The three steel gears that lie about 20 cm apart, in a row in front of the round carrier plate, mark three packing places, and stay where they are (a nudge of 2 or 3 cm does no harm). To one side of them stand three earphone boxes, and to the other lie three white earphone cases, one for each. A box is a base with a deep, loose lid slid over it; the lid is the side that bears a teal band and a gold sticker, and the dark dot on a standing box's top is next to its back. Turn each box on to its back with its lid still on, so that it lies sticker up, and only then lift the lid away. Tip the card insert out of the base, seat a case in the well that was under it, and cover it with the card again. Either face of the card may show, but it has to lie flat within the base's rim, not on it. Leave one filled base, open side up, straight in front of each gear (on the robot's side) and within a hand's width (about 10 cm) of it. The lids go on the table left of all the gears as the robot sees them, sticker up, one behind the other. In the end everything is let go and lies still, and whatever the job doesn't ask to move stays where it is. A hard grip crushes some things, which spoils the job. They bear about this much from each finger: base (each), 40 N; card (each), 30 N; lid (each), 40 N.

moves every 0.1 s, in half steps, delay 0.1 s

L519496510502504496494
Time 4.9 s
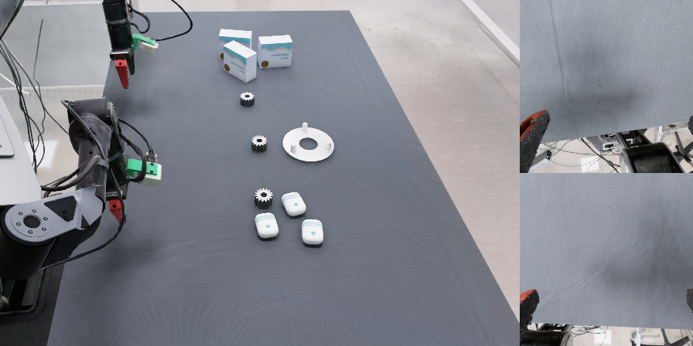C545 R436680409506600507510506401099 L418679518506598479506479403100

L536490518507506493494
L576482544515520487488
L602478563522536484488
L625474579526538485488
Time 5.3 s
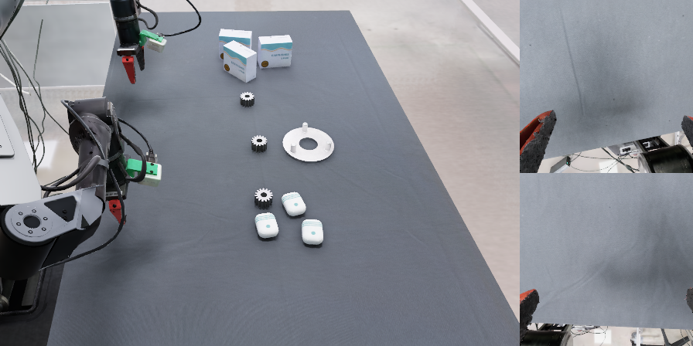C545 R436680409506600507510506401099 L430677525509599487487488402086

L626472581525538488491
L629470579521536492494
L627470579518534498500
L627472579516528502500
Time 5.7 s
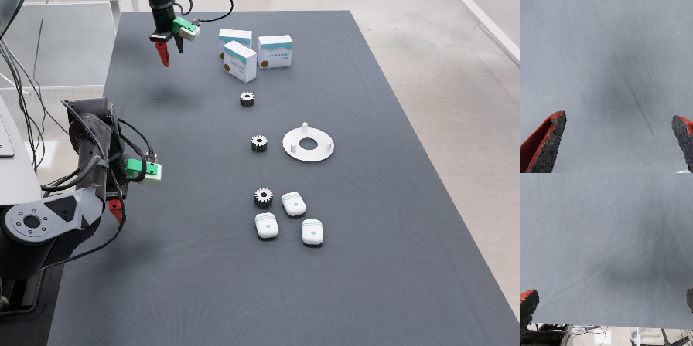C545 R436680409506600507510506401099 L450673539511599498461502408077

L629472577514526505500
L627472573507526507500
L627472571503522508500
L618474568499518510500
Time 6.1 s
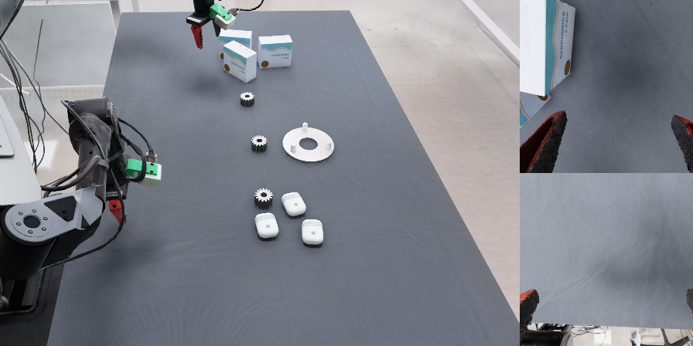C545 R436680409506600507510506401099 L474668556506600504441506419076

L612476562495518510500
L578492540495512506500
L550508521496506504500
L520518502498506502500
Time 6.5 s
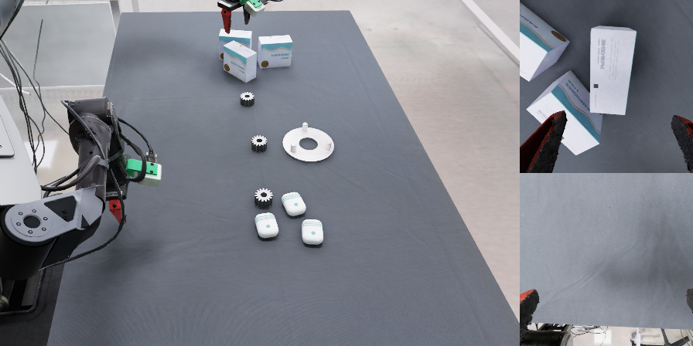C545 R436680409506600507510506401099 L492665569500600501431501427076

L510522497
L501518494
L501510492
L503504494
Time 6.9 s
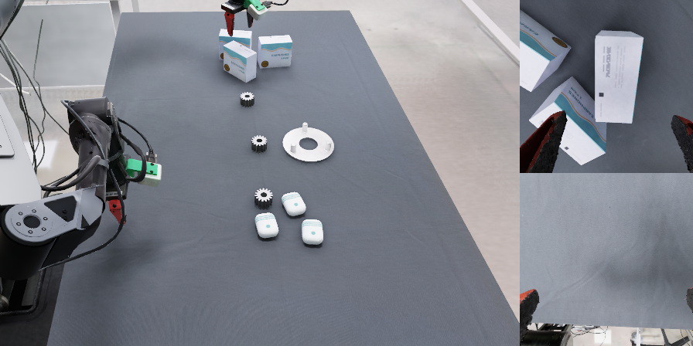C545 R436680409506600507510506401099 L493668569500600500431500427076

L503504494
L503504494
L502502496
hold
hold
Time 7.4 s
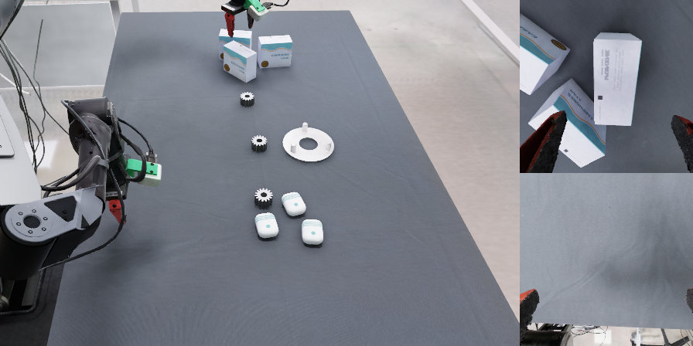C545 R436680409506600507510506401099 L493668568500600500431500428076

hold
L500508502
L498516504500502502500
L496532504
L496542502
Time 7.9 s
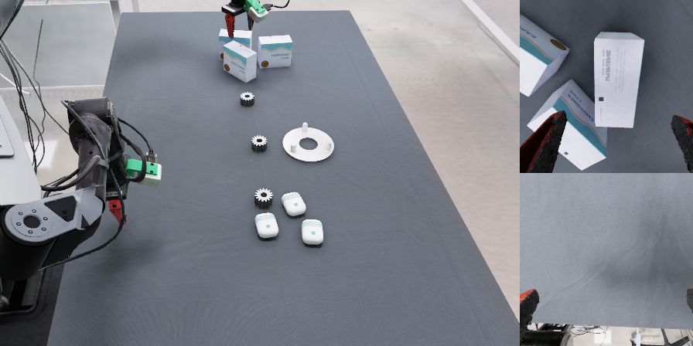C545 R436680409506600507510506401099 L493671569500600500431500428076

L496548498
L496548498
L498548498
L498548500
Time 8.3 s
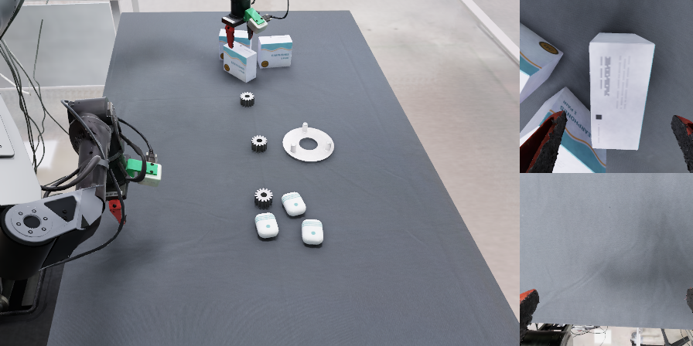C545 R436680409506600507510506401099 L493679569500600500431500428076

L498548500
L498546500
L500532500500502500494
L500518500500502500494
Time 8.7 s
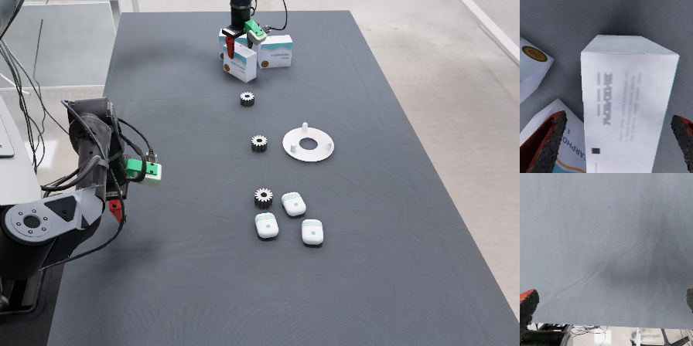C545 R436680409506600507510506401099 L493687569500600500430500428075

L502508500500500500488
L502504500500500500488
L500502500500500500488
L500500500500500500488
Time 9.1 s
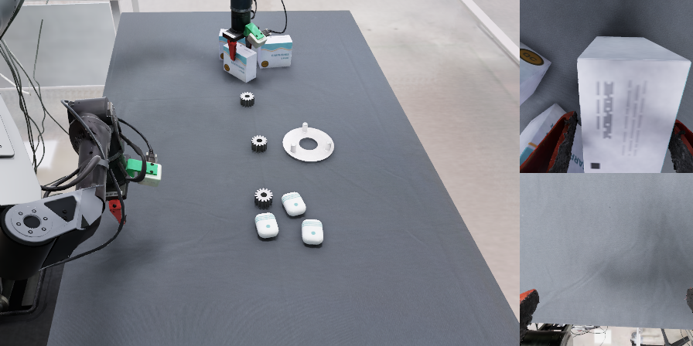C545 R436680409506600507510506401099 L493689569500600500430500428058

L500500500500500500488
L500500500500500500488
L500500500500500500488
L500500500500500500491
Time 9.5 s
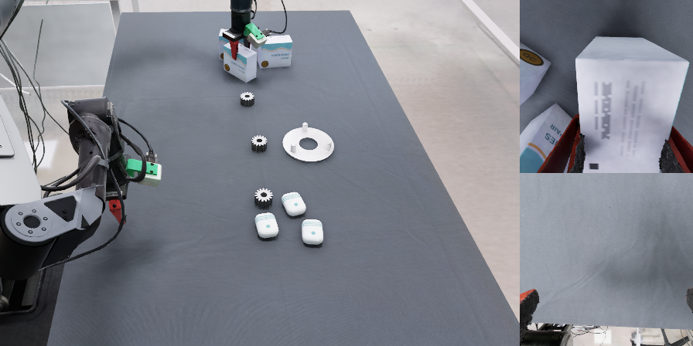C545 R436680409506600507510506401099 L493689569500600500430500428046

L500500500500500500494
R508496503502496496500 L502480502500502500494
R516494506505494492500 L504458504500502500504
R542486520517478476500 L497442488498500496500
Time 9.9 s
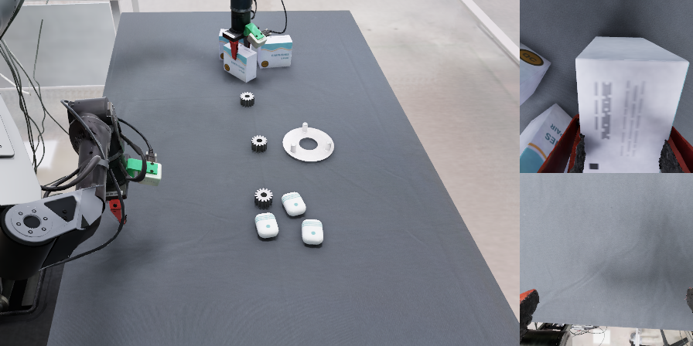C545 R436680409506600508512507401099 L493688569499600500430500429046

R565478533526464462500 L495430473497498490500
R584470541529452451500 L481452430498484480500
R598466546528444441500 L470474396499472472500
R596470542522446440500 L462490363487464467500
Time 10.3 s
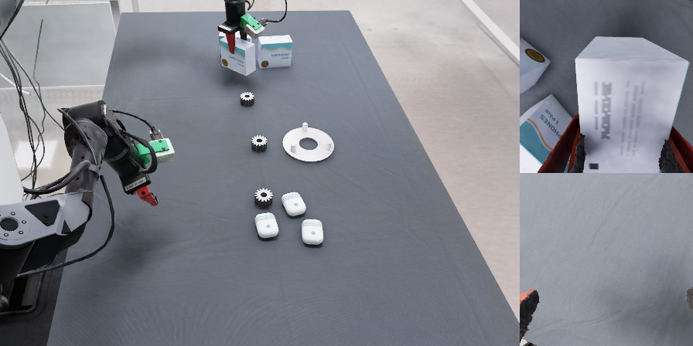C545 R450675419528590533547517413099 L491679560509600501438506422046

R585474535514452443500 L459498351476454463500
R560484524508466459500 L457502351461446468500
R539490516505476472500 L457504353450442473500
R518496506501488488500 L455510353439438484500
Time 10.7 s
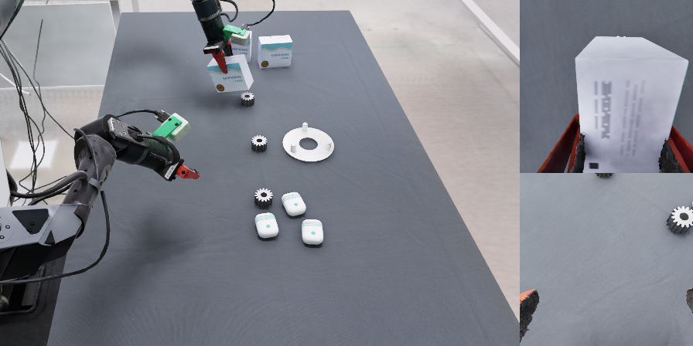C545 R465669427544572553575503434099 L485679532535593490476499403046

R506500497 L451516346431436491500
R502502496 L450518342423434504500
R502502496 L448518342416434512500
R502502496 L458514359420442514500
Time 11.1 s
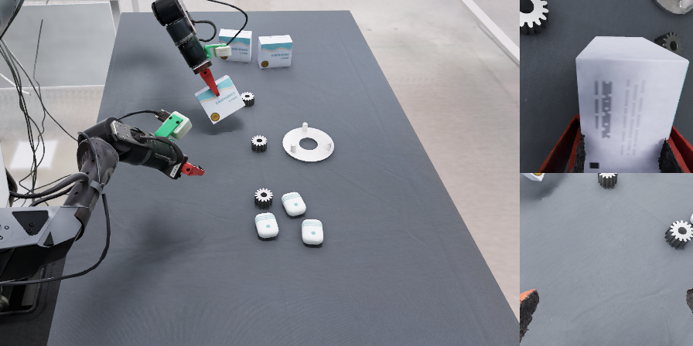C545 R466669428544571555578500437099 L478681504551580469526451417046

R502502496 L464516376426450517500
L486526418455468511500
L505534452479486504500
L514530481492494501500
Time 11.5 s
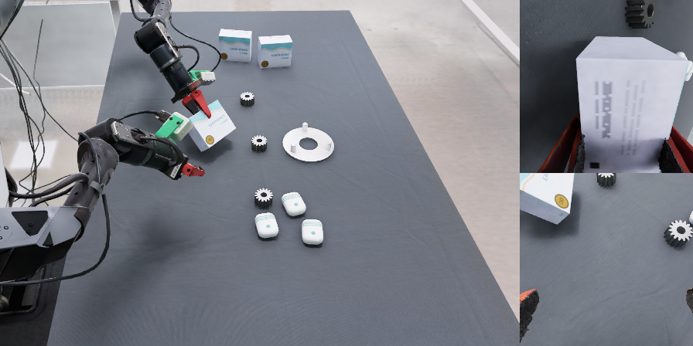C545 R466669427545571555577500437099 L473686483556569454552427455046

L509522493
L504510496
L502502496
hold
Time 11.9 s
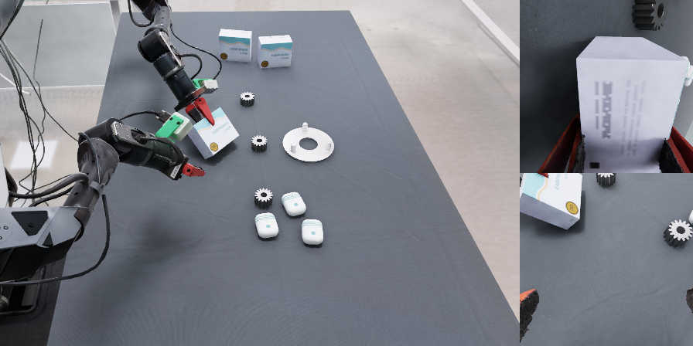C545 R467669427545571555577500437099 L475690482557568453553426458046

hold
hold
L495502506500500498540
L489504511500500500540
L480508516500500502540
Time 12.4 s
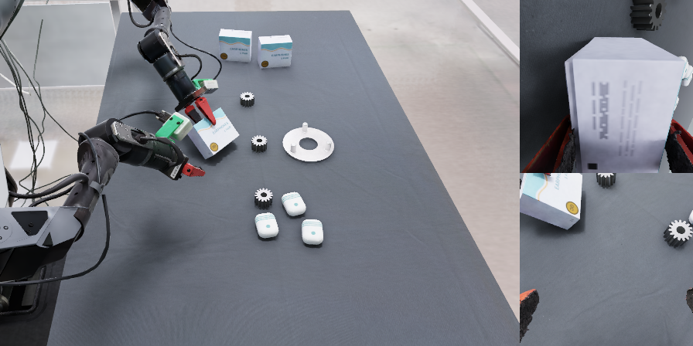C545 R467669427545571555577500437099 L475690482558567453552426458076

L478506518500500500523
L478504520500500500510
L478504518
L478500522
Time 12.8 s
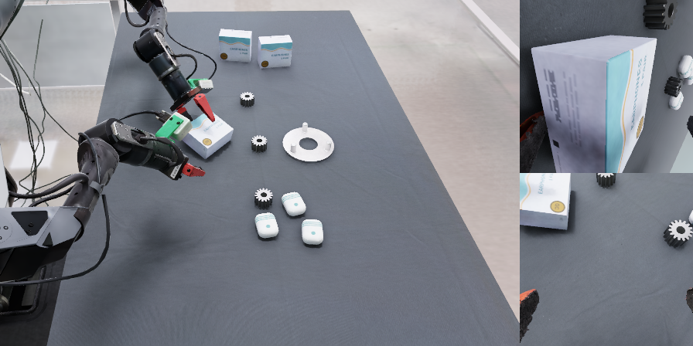C545 R467669427545571555577500437099 L471691485557567453553426458099

L473498525
L471480529
L471466531
L475460524
